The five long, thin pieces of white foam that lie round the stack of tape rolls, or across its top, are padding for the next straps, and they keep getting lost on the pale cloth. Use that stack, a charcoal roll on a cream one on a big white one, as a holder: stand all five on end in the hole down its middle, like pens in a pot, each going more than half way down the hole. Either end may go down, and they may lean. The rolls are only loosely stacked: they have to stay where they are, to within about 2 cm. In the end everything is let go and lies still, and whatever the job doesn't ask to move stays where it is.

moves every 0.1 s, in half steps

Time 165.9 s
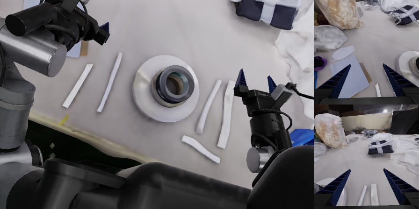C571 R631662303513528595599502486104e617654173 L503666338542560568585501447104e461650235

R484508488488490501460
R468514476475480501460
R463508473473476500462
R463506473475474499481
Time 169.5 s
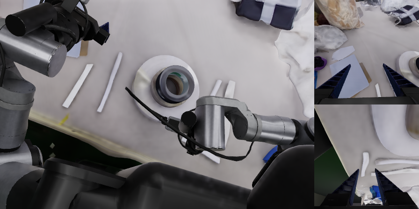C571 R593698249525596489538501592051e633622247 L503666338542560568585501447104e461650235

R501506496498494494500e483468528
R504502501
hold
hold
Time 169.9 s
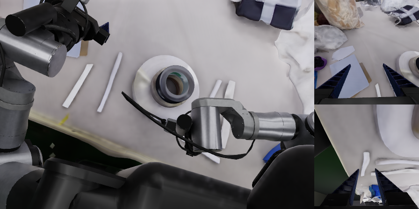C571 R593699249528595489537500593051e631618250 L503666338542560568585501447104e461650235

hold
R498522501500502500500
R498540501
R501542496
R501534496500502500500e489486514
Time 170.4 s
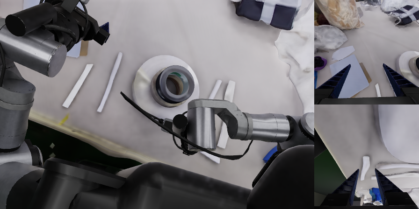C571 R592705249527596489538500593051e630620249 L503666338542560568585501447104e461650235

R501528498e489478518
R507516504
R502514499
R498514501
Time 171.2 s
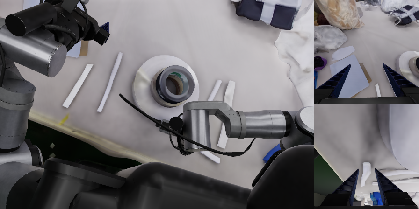C571 R593712249527595489538500592051e627617252 L503666338542560568585501447104e461650235

R500506500
hold
hold
hold
R499502498500500500463
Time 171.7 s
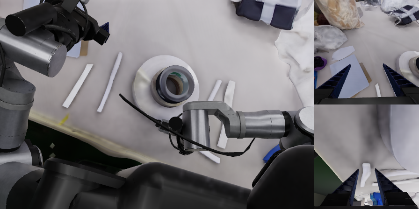C571 R593713249528595489538500592044e627618252 L503666338542560568585501447104e461650235

R500500500500500500463
R500500500500500500477
R500500500500500500492
R500500500500500500493
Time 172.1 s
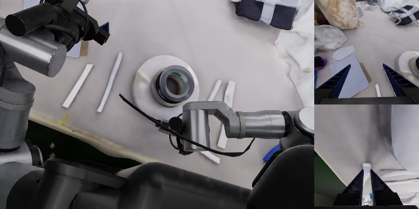C571 R593713249528595489538500592021e628617252 L503666338542560568585501447104e461650235

R500500500500500500493
R500500500500500500493
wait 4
R497462509502502508490
R495424518506504515490
R492414536514506525504
R487422541515508531500
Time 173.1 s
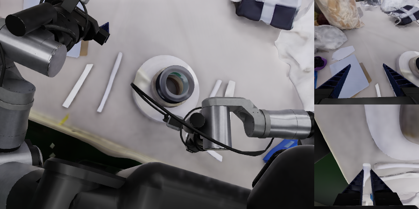C571 R592701252517598492541500591021e635610251 L503666338542560568585501447104e461650235

R488424543518508532500
R486424544518508534500
R487424541518508532500
R486424544520508532500
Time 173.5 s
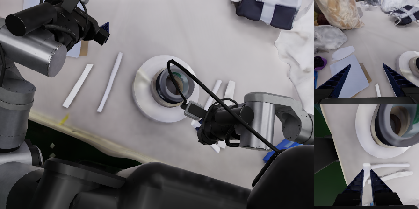C571 R589684262490599506547499588021e652598240 L503666338542560568585501447104e461650235

R485426542520508532500
R485428542518508532500
R485428542520508532500e542482438
R486428544522508531500e536486437
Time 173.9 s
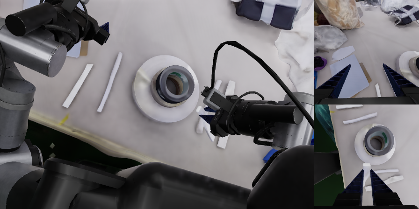C571 R585669271468592521552499585021e661592228 L503666338542560568585501447104e461650235

R483428542520508532500
R484430546521510529500
R483430547521510529500
R480432545521508529500
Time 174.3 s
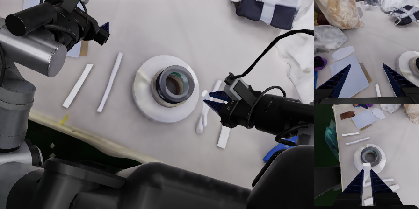C571 R581654281450578537558499582021e666589218 L503666338542560568585501447104e461650235

R477436550523508529500
R477440550523508529500
R472444554523508529500
R469452559523508529500
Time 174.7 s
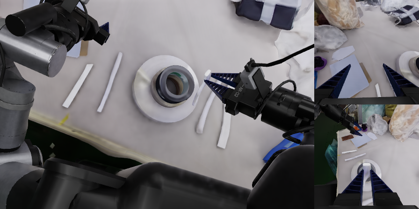C571 R575642292438558552563497578021e667590214 L503666338542560568585501447104e461650235

R469476544517506522500e496544507
R479496527508504512500e494544508
R484502517505502509500
R490500515506502507500
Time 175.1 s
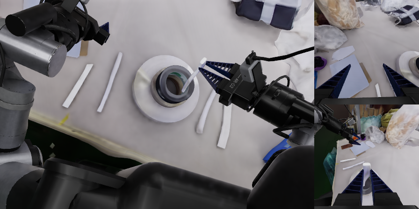C571 R571640298434549557565497576021e666597215 L503666338542560568585501447104e461650235

R491502511504502507500
R489500512504502507500
R491500511504502505500
R491500511504502505500
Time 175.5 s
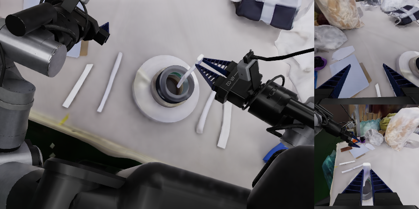C571 R569640300433543560566498575021e666602216 L503666338542560568585501447104e461650235

R492500509504502505500
R495500504
hold
hold
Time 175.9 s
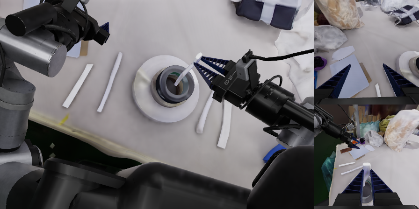C571 R568640301432542561566498575021e665604216 L503666338542560568585501447104e461650235

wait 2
R499514502
R495528504499498498500
R494552500
R496564499
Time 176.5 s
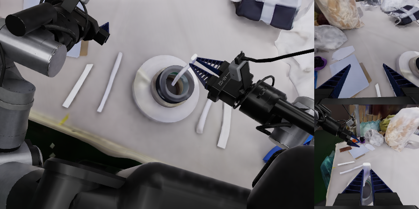C571 R567647302432542561565497576021e664608216 L503666338542560568585501447104e461650235

R496574495
R496574495
R496552495
R497548497
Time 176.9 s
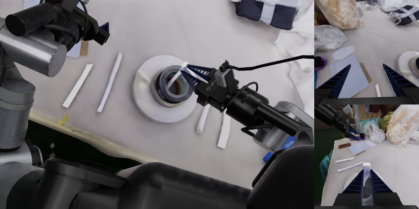C571 R566660301432542560566497575021e661616215 L503666338542560568585501447104e461650235

R496550499
R499554496
R499530496
R499524496
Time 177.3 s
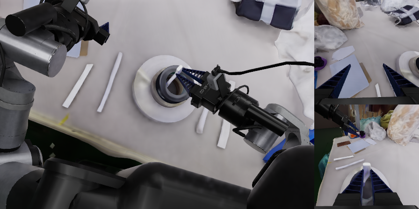C571 R566667301432542560566498575021e660620214 L503666338542560568585501447104e461650235

R498526499
R499528498
R499522498
R498518499
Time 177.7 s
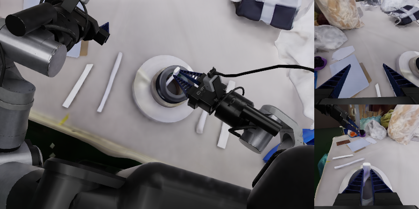C571 R565672301432542560566498575021e658623214 L503666338542560568585501447104e461650235

R498516499
R499516498
R499516498
R499514498
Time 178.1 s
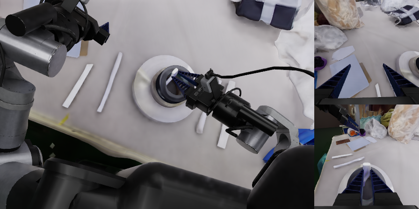C571 R565675301432542560566498575021e658624213 L503666338542560568585501447104e461650235

R499506498
hold
hold
hold
R499502498500500500519 L499514488486498508460
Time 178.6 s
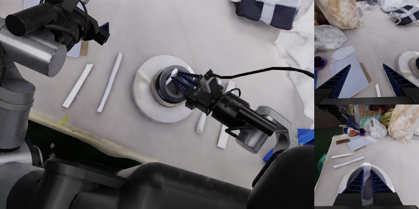C571 R565675301432542560566498575021e658625213 L503666338542560568585501447104e461650235

R499502498500500500519 L499526475473498514460
R523486487500504500512 L504520478475500514460
R546472474502506499500 L501518481479498513473
R557470468500508500500 L501518481481498512486
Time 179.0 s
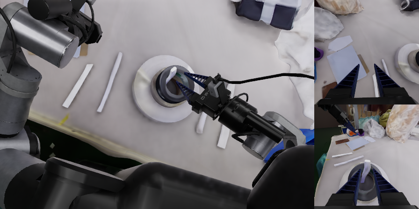C571 R571672297434542562568497573038e661622207 L503672333533577555586500448046e459647244

R533480478 L501512489488500508500
R540484494500512500500 L501512489487498506500
R559482501500520500500 L497516484482498509500e482476530
R573482501499522498500 L499518484480498510500e475468536
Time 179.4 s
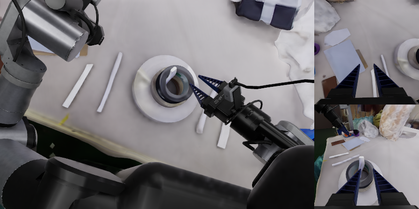C571 R581669296441542569575497566039e664618199 L503675330528584546586499450045e458644250

R548486500499514498500 L499514488488500508500
R549486502495514497500 L500514487488500508500
R562484505490520495500 L499516482480498510500
R573482508489522493500 L501518481478498511500e481460541
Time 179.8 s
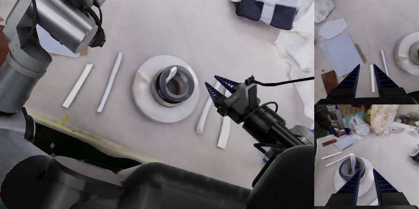C571 R593666296452547573583498556039e666614194 L503678326522591535587498451045e457640255

R543486504494512495500 L501512489488498508500e469456528
R543488506494512495500 L495514491488500510500
R560488505491520497500 L499518484482500509500
R573484508490522495500 L499518482480498510500
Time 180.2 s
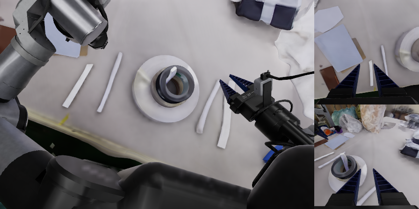C571 R605663297462553576589498545039e667609192 L502681323515596525588498452045e455634262

R545490503493512498500 L499510490487498506500e487464527
R546488507493514498500 L501512489488498508500e484456530
R564486510491520497500 L494518485483498513500
R575482513490522495500 L500520479478498511500
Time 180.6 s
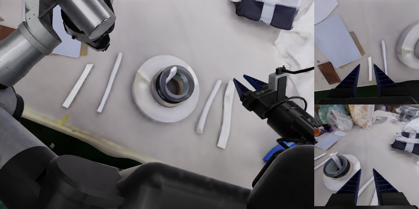C571 R616661298473559576594500534039e669603192 L502684320509599514588498453045e455629267

R546488507493514496500 L499512490487498506500e503474524
R547488509493508496500 L499512490487498506500e499468525
R561488509489508499500 L494516485483498511500
R577486515491510497500 L499520482479498513500
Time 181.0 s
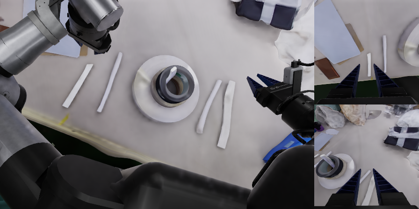C571 R625660300478564573596501528039e670596193 L502687318504600504589498454045e457625272

R551490510494508495500e501484502 L501514489486498508500
R550498508493504496500 L501512489487498506500e509472524
R557506508489500499500 L500516485484498509500e510466528
R566504512491502498500 L493516490484498511500
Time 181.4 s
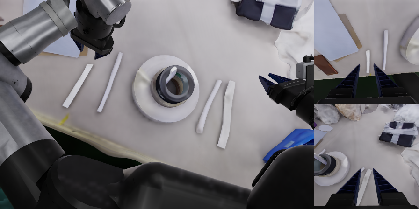C571 R638660301481570569596500526039e670592194 L502690314497600491590499456045e461621278

R553502509493502498500 L497514490486498508500
R531500506 L498518486482498509500
R511500503 L499522484478498511500e538484529
L500520485480498510500e536478529
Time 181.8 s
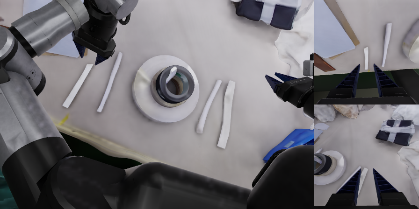C571 R643660302482572567597500526039e670592194 L502694311491597477590498457045e468621282

L495510497490500509500
L499510496492500507500
L498512494489498505500
L498512494489498505500e524482518
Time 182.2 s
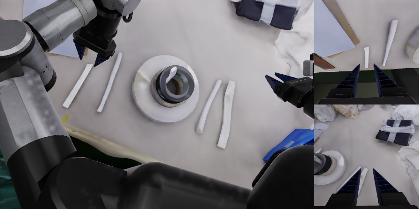C571 R643660302482572567597500526039e670592194 L502697310487594470591499458045e473620285

L499510496491498505500e524476518
L494510502492500509500
L497512497490500507500
L499508496493498504500
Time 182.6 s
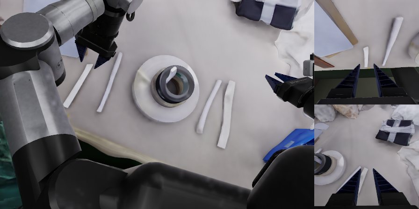C571 R643660302482572567597500525039e670592194 L502699309483592463591500459045e479617287

Le504486507
Le500486506
L495498504
hold
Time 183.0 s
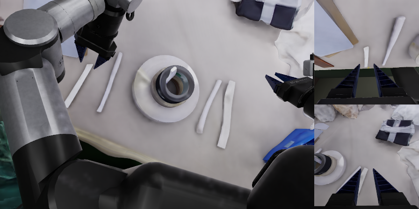C571 R643660302482572567597500525039e670592194 L502699309483591463591500459045e479616288

hold
hold
hold
hold
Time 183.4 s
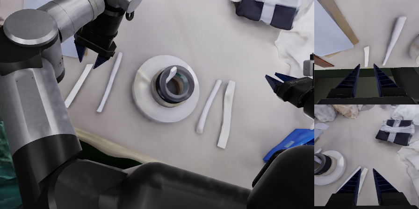C571 R643660302482572567597500525039e670592194 L501699309483591463591500459045e480616288

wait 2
L502522499
L501540498
L498542494498502501500
L497534497
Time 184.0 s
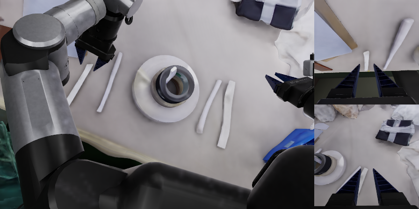C571 R643660302482572567597500525039e670592194 L501705309483591463591500458045e482619288

L499528496
L497518497e505496503
L498514499e506492505
L495512504
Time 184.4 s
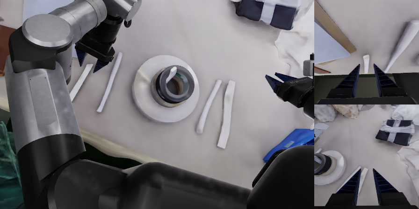C571 R643660302482572567597500525039e670592194 L501709308483591463591500459045e484619288

L498514501
L500514500
L499514498
L499514498
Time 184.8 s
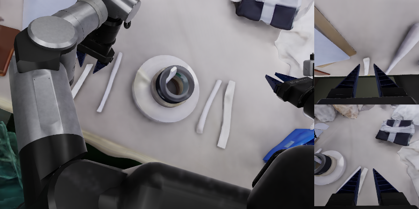C571 R643660302482572567597500525039e670592194 L501711309483591463591500459045e486620288

L499512498
L498506499
hold
hold
hold
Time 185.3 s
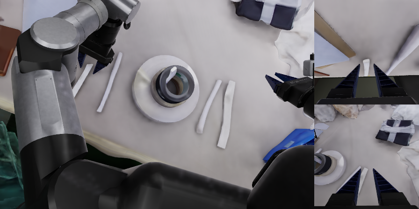C571 R643660302482572567597500525039e670592194 L501712308483591463591500459045e486621288

L500502500500502500465
L500500500500502500465
L500500500500500500479
L500500500500500500492
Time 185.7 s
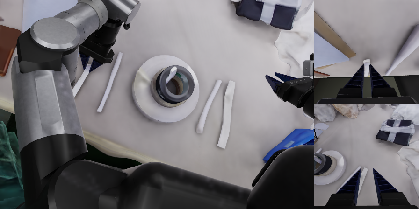C571 R643660302482572567597500525039e670592194 L501713308482591463591500458018e486621288

L500500500500500500492
L500500500500500500492
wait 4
L504458499505504494490
L506416500509508487490
L521404500517514478490
L538414493522518475490
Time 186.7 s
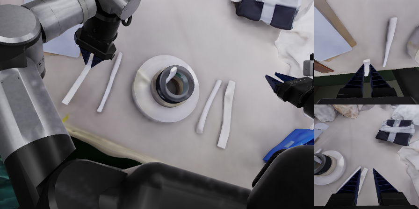C571 R643660302482572567597500525039e670592194 L503697309490596472588495453018e471612287

L547422488521520473490
L553424489521520473490
L559426489521518473490
L561430488521518473490
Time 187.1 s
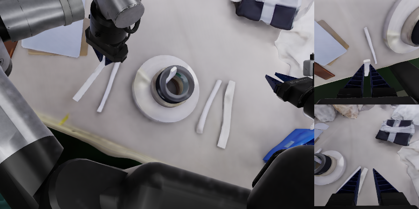C571 R643660302482572567597500525039e670592194 L515682307507599488579487440018e459603283

L563434488521518473490
L567434487523518472490
L569436486524518474490
L569438486522518475490
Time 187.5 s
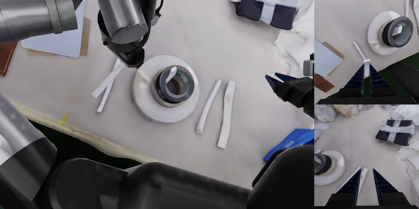C571 R643660302482572567597500525039e670592194 L527670305523597500570484430018e454598281

L571440485521518473490
L571442487521516473490
L573444485522516475490
L573444485522518475490
